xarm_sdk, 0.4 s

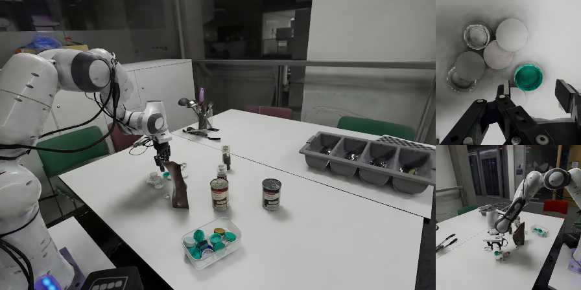R 589 256 53, 0 0 -100, 86 50 0, 57. Camera 30 -659 636, 66 63 -42, 67 -74 -6
arm.set_servo_cartesian([589.2, 256.3, 53.3, 179.9, 0.1, 120.2])
arm.set_gripper_position(549)

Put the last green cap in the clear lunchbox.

arm.set_servo_cartesian([589.4, 255.2, 51.3, 180.0, 0.1, 119.6])
arm.set_gripper_position(542)
